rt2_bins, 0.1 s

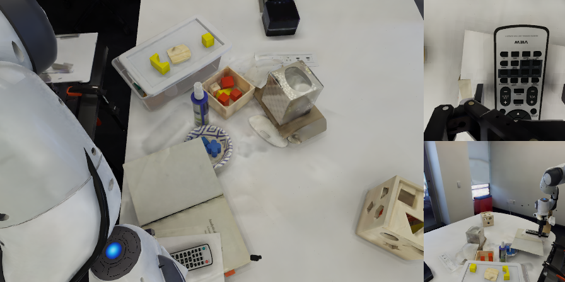R 355 -360 57, -3 -3 -100, -16 99 -2, 88. Camera 493 -391 783, 3 44 -90, 100 -8 -1

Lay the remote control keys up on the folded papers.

0 128 128 128 128 128 128 0
